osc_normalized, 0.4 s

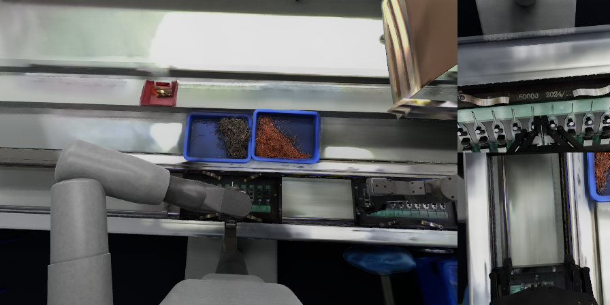R 298 -381 110, 0 48 -88, 100 1 0, 71. L 250 10 23, 0 0 -100, -1 100 0, 2. Camera 217 8 917, 24 2 -97, 5 -100 -1

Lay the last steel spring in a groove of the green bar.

[0.000, 0.000, 0.000, 0.000, 0.000, 0.000, -1.00, -0.017, -0.041, -0.048, 0.000, 0.000, 0.000, 1.00]
